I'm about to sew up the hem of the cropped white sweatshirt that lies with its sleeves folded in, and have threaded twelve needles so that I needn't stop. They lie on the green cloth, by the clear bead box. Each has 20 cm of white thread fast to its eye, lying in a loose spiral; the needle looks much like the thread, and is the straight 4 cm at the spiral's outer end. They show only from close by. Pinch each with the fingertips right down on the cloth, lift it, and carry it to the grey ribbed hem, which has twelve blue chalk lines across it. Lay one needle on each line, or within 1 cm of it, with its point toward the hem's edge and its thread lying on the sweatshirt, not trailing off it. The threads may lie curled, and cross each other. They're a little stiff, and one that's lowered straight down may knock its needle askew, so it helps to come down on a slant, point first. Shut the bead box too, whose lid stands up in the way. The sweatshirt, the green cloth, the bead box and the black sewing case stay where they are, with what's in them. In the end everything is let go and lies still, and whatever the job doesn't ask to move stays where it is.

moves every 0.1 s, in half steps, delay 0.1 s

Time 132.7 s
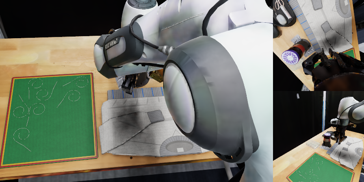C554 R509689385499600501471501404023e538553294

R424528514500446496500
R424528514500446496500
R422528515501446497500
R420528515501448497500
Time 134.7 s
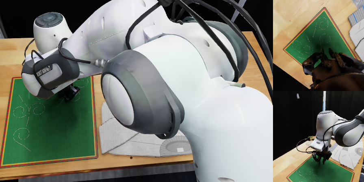C554 R453705384497600501585504448023e521573310

R479530506498486494500
R483526507498488494500
R487524505500492494500
R489524505499494492500
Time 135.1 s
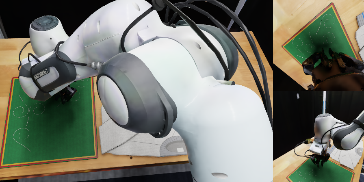C554 R450708384496600501589504455023e519576312

R490526502500494494500
R491524504498494494500
R493520505498496494500
R496514506500498494500
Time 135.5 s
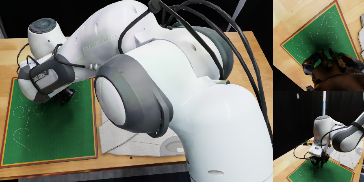C554 R448710384497600501590503457023e518578313

R498512505500500494500
R499510503500500494500
R499510503500500494500
R499508503500500494500
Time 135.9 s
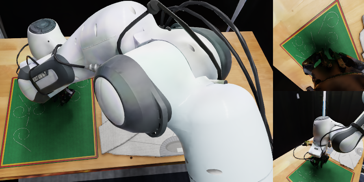C554 R448711384497600501591503458023e518579313

R501506502
R502504504
R503502503
R503500503
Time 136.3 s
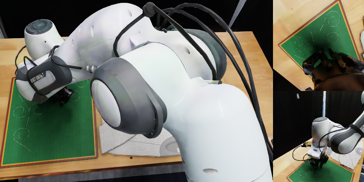C554 R448712384499600500591501458023e517580313

hold
hold
hold
hold
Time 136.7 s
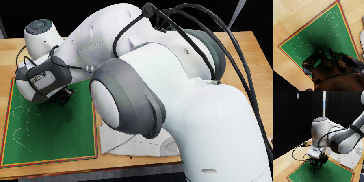C554 R448712385500600501591501458023e516581313

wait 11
R501506497
R500512500498502501500
R500518500
R500524500
R500528500
R499528503
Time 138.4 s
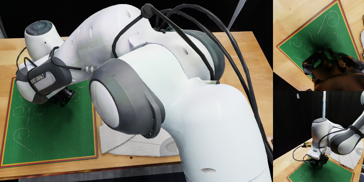C554 R448713384500600500590500457023e516581313

R498524505
R497524503
R497524503501502502477
R497524503501502502477
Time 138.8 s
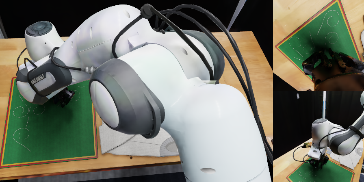C554 R448714384500600500590500457022e516581314

R499524503501502502480
R502524504501502502489
R502524504
R502524504
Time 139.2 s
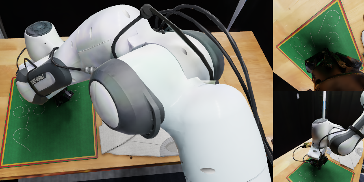C554 R448714384500600500590500456000e516581313

R502524504
R502524504
R502524504
R502524504
R502524504
R503506501
R503488501
R503454501500508500499
R503418501500516500499
R510374498500526500499
R517344495498534501499
R536332483499542503499
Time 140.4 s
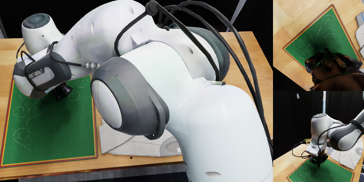C554 R448705386501600501586500449001e518577311

R554334474497544503499
R576348465497546503499
R589362459496546502499
R589378457497542503499
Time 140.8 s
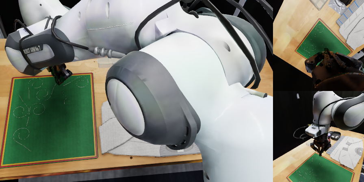C554 R454682386501600502573501432001e524565303

R582390458497538503499
R568408459497532503499
R558422463497528503499
R543440467495522504499
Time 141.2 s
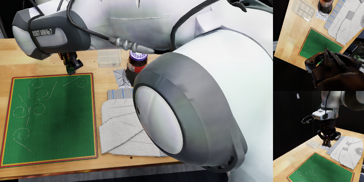C554 R465666383502600502559501419000e531555294

R534452471495518504499
R521470476498510505499
R512482482498506505499
R507488484498504505499
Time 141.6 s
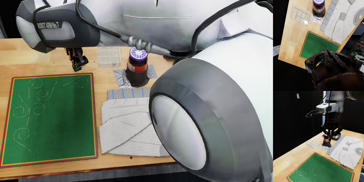C554 R469660381502600502552501415000e534552289

R503490486498502505499
R502490488498502505499
R500490489498502505499
R501490493
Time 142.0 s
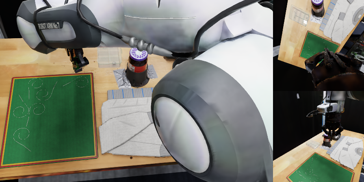C554 R470660380501600501551500414000e534551288

R500492496
R500496496
hold
hold
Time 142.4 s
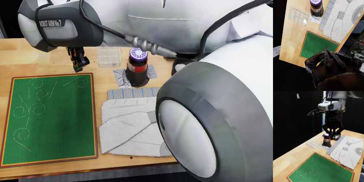C554 R470659379500600501550501413001e535551287

R496502502
R497502503
R497500503
R497502503
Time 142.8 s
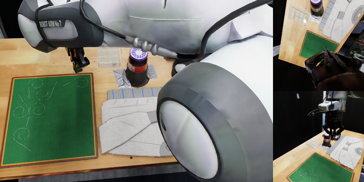C554 R470659379500600501551501414001e535550287

R497502503
R497502503
R497502503
R497502503
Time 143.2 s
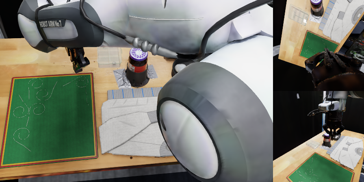C554 R470659379500600501551501414001e535550287

R497502503
R497502503
R497500503
R497502503
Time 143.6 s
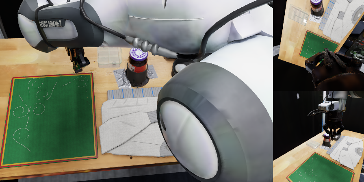C554 R470659379500600501551501414001e535550287

R497502503
hold
hold
hold
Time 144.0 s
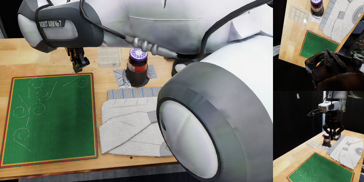C554 R470659379500600501551501414001e535551287

hold
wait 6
R522498495500510500499
R543498489500522500499
R570498482500536500499
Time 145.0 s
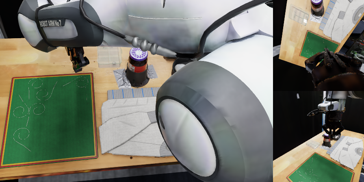C554 R470659380499600501550501413001e536551287

R590498472500546500499
R602494465502550499499
R608490458502552499499
R609490456504554498499
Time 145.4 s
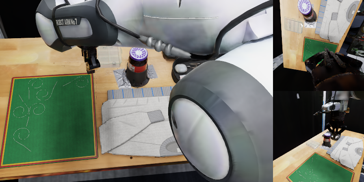C554 R481660379500600499532499405001e539549284

R607490454504554500499
R606492453504554500499
R606492453503554501499
R604492453503554501499
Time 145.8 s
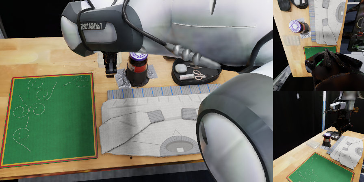C554 R497660375500600499503499400001e544545277

R603492456503554501499
R603494456504554500499
R600494455504554500499
R600494455504554500499
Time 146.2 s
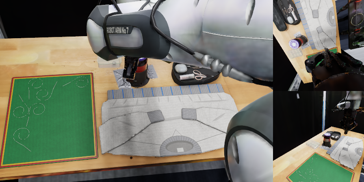C554 R510660372500600499480499402001e548543271

R600494455504554500499
R600494455503554501499
R599494456503554501499
R597496458504554500499
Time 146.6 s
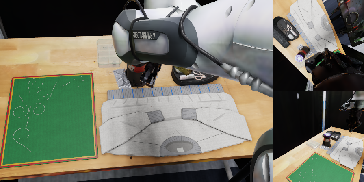C554 R525660369501600499456499410001e552542265

R594500462504556500499
R585510470504556498499
R580518478504558498499
R567534494502558499499
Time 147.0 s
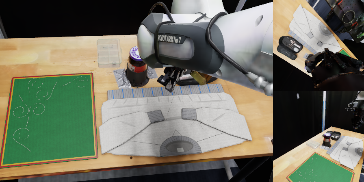C554 R538660366500600499433500426001e554542260

R557544507502558499499
R542560524502556499499
R528572538499556498499
R520582548499554498499
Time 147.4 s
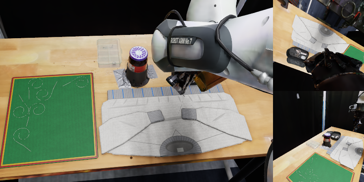C554 R547666368500600501415501447001e554542264

R514584557497552499499
R514582561498544501499
R513580564498538501499
R516580565499530498499
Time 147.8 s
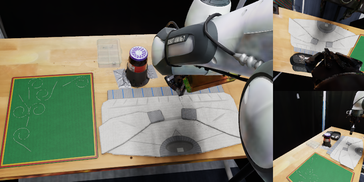C554 R549678375500600501405500469001e553545277

R516580565499524498499
R514580566499520498499
R516580565499520498499
R514578566499518498499
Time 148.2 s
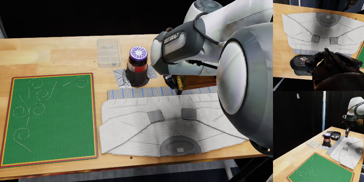C554 R550689384500600501402501479001e552550291

R512578566499516498499
R507574566499512498499
R503566561499508498499
R502554553499506498499
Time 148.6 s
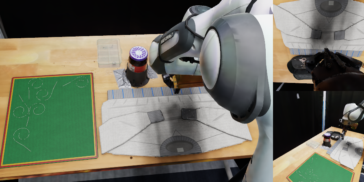C554 R551700393501600500401501485001e551558304

R501544545
R500534537
R499528530
R499522524
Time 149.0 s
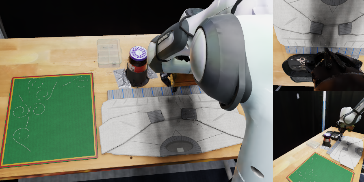C554 R551707400501600500401501486001e551564311

R499518520
R499518513
R499518509
R498520505
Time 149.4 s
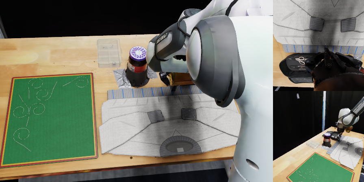C554 R551710402501600500401501486001e551567314

R499518503
R499512503
R498506501
hold
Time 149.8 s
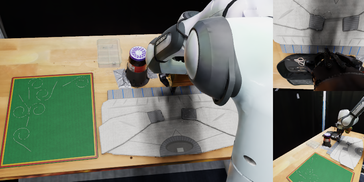C554 R551712403501600500401501486001e551569315

hold
hold
hold
hold
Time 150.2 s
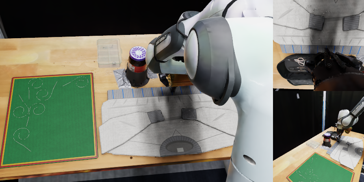C554 R551712403501600500401501487001e551569316

hold
R499498498500500500523
R501498497500500500523
R504498498500500500521
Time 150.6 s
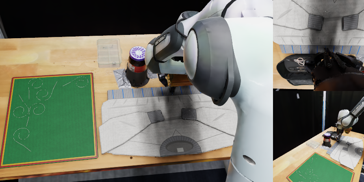C554 R550712403501600500401501487007e550569316

R504498498500500500512
R504478490
R504460479
R488440464500494500500
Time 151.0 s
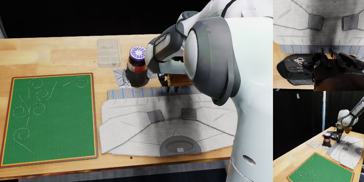C554 R551712403501600500401501487024e550568315

R471426449500490500500
R451422438497484499500
R441424429496480500500
R438428426496478500500
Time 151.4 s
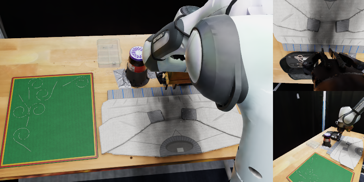C554 R546704401500600502401501485024e549563310

R440432427495476498500
R443436428497474497500
R443438430497474497500
R438444437497468497500
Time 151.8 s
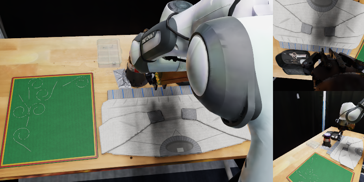C554 R535696394500600502403500475024e547557302

R434448443497462497500
R427460454496454495500
R425472464496448495500
R428486477496442495500
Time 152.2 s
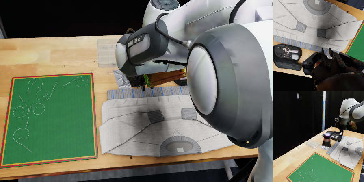C554 R522690388499600502408500460024e545553296

R431496489496440495500
R436504502496440495500
R435512516496440495500
R434520523496440495500
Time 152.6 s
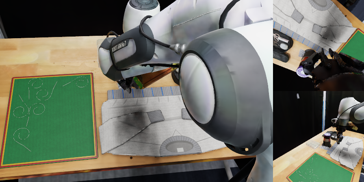C554 R510689386499600502423501437024e543553296

R433524525496438495500
R431526526496438495500
R430526529496438495500
R430526529497440497500
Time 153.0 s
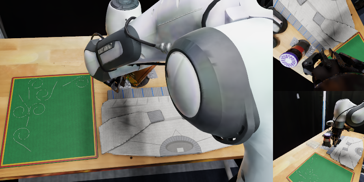C554 R499692389499600502444501417024e540557300

R429524531497440497500
R429524531496440495500
R429524531496440495500
R429524533496438495500
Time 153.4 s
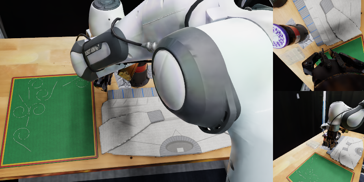C554 R488695392499600502469502405024e537562306

R429526533498438496500
R431526537498440496500
R431526537498440496500
R430526539498440494500
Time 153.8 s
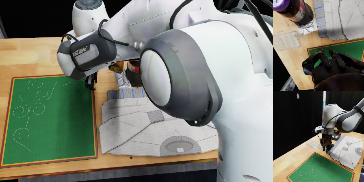C554 R477699395498600502497502400024e533568311

R428526540498440494500
R429526544498440496500
R430528546497440497500
R433528547497442497500
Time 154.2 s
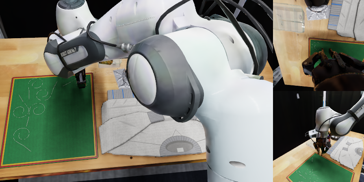C554 R465702399499600502525502403024e529576317

R438526545498446496500
R451522539498456496500
R462524533498464496500
R472522527498472496500
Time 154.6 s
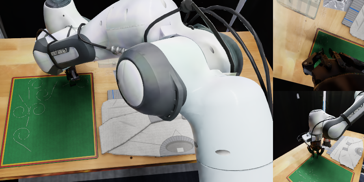C554 R456706403498600501547502412024e525585321

R477522524498476496500
R482520520498480496500
R486516519498482496500
R491514515499486498500
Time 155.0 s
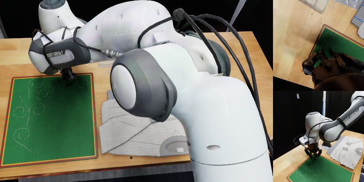C554 R452709405499600501556502417024e523590323

R495514513499488498500
R496516510498488496500
R497514510498490496500
R497510510498492496500
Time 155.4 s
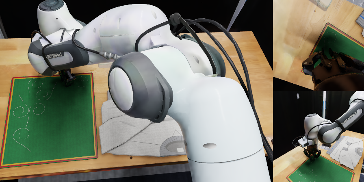C554 R451711406498600501558502419024e522593324

R501504508498492496500
R504500509500492496500
R506498509500494496500
R505498507498494496500
